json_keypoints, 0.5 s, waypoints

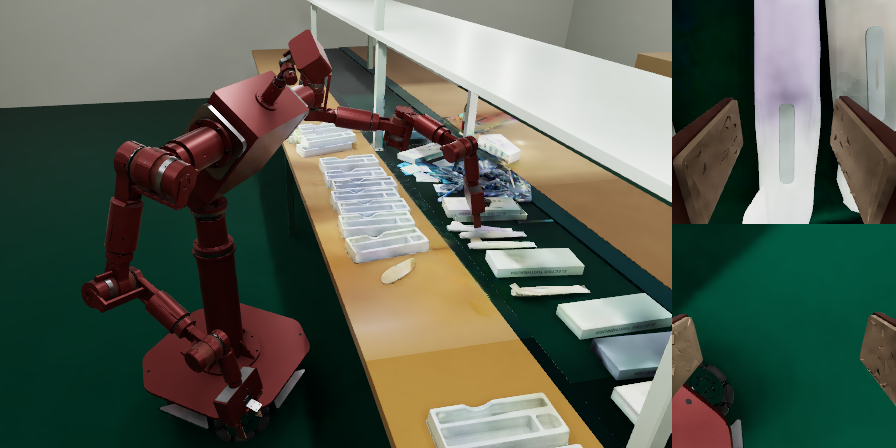R 380 -401 -287, 22 2 -98, -1 -100 -2, 74. L 796 431 33, 18 8 -98, 37 -93 -1, 39. Base. Head 52 65. Camera 998 -1188 854, -36 80 -47, 91 41 0
{"right": {"points": [354.4, -402.9, -169.8, 380.6, -354.1, -286.2, 380.0, -447.9, -287.8]}, "left": {"points": [774.0, 421.6, 150.2, 806.9, 403.5, 32.4, 785.1, 458.5, 32.7]}, "base": [0.0, 0.0, 0.000], "head": [0.915, 1.138]}

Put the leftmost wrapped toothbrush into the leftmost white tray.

{"right": {"points": [354.6, -403.0, -169.8, 380.9, -354.4, -286.2, 380.1, -448.1, -287.7]}, "left": {"points": [773.8, 421.3, 127.0, 806.4, 404.1, 9.2, 785.3, 457.3, 9.6]}}
